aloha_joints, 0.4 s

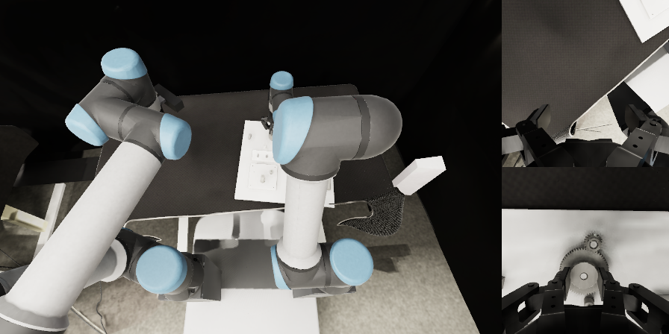R joints -179 -64 110 -136 -90 8, 559 -111 40, 1 0 -100, -13 -99 0, 31. L joints -204 -116 116 -88 -89 18, 331 257 312, -2 3 -100, -67 -74 -1, 85. Camera -96 3 949, 47 0 -88, -4 -100 -2
[-3.552, -2.016, 2.024, -1.545, -1.550, 0.320, 1.00, -3.127, -1.121, 1.913, -2.367, -1.573, 0.146, 0.37]

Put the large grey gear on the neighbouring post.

[-3.552, -2.016, 2.024, -1.545, -1.550, 0.320, 1.00, -3.126, -1.120, 1.910, -2.357, -1.575, 0.147, 0.51]
